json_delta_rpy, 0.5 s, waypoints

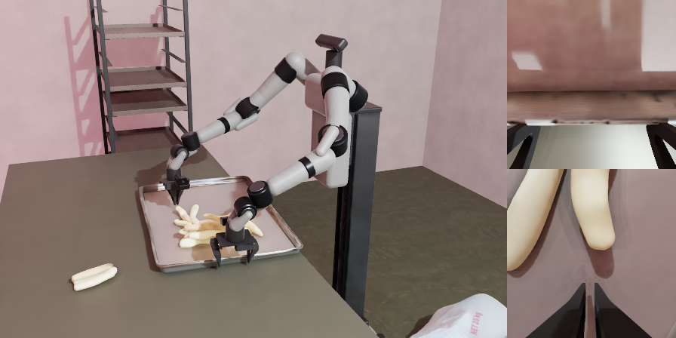R 564 -125 35, 1 12 -99, 99 14 2, 7. L 493 353 23, -1 -16 -99, -100 7 0, 89. Camera 931 1690 836, -33 -88 -34, -94 35 0

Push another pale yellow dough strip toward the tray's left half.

{"right": {"position": {"x": 1.2, "y": 31.6, "z": -15.0}, "rotation": {"roll": 0.5, "pitch": -0.6, "yaw": 0.7}, "grip": 0.10}, "left": {"position": {"x": -0.2, "y": -0.9, "z": -0.4}, "rotation": {"roll": -0.4, "pitch": 0.2, "yaw": -0.4}}}
